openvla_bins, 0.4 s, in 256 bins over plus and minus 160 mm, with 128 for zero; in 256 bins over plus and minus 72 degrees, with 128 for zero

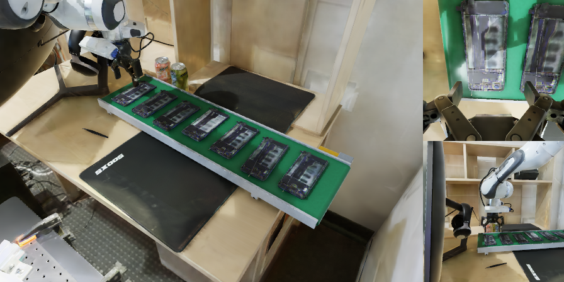R -297 -205 1022, -1 75 67, 81 39 -43, 88. Camera 646, -1 -74 -67

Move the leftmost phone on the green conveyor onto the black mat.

127 127 145 128 128 128 255
